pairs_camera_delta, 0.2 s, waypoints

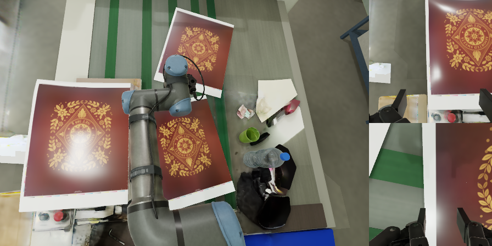R -69 -109 892, -13 26 96, 26 94 -22, 40. L -526 201 373, -16 -28 95, 99 0 17, 88. Camera 923, 14 -25 -96

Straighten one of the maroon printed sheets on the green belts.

R: position x=-5 y=-4 z=+17 rotation rx=+0.0 ry=+0.1 rz=+0.0 grip=-1
